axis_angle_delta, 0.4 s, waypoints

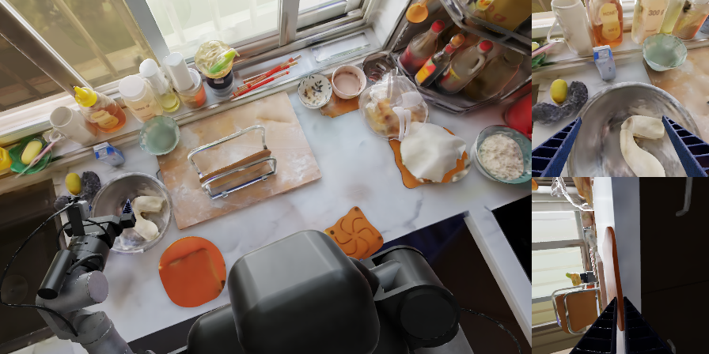R 14 -277 6, 95 -17 -25, -25 5 -97, 10. L 435 323 164, 77 -22 -60, -25 -97 2, 103. Camera 132 -9 1065, 22 -10 -97, -39 -92 0

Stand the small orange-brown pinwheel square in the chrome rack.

right position: 0.0 0.0 2.5; rotation: -0.19 -0.98 0.10 5.0; gripper: 0.0
